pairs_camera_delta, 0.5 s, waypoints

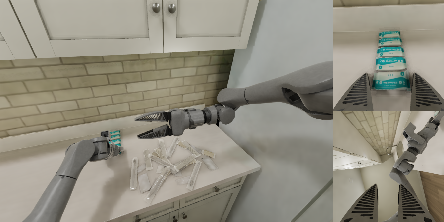R -96 61 488, -97 15 -21, 9 95 29, 57. L -331 252 831, -20 32 93, 95 -15 26, 113. Base. Camera 651, -1 -86 -50

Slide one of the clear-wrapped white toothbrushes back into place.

R: position x=+0 y=+0 z=+0 rotation rx=+0.0 ry=+0.1 rz=+0.0 grip=+1 | L: position x=+14 y=-50 z=-82 rotation rx=+14.6 ry=-3.1 rz=+3.9 grip=+3 | base forward=+0 left=+0 turn_left=+0.0
